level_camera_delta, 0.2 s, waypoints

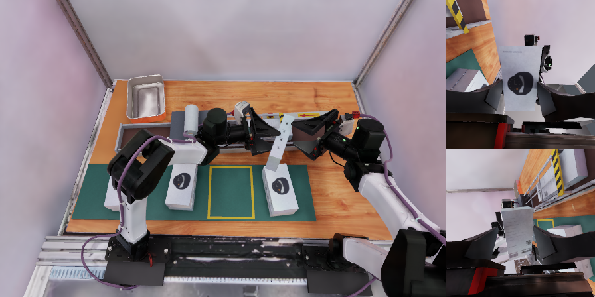R 215 639 426, -63 25 74, 23 96 -14, 85. L 145 654 414, 99 2 13, 2 -100 3, 79. Camera 855, -2 86 51, 100 2 0

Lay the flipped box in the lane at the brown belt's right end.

R489500510503504500501 L500500500500500500488
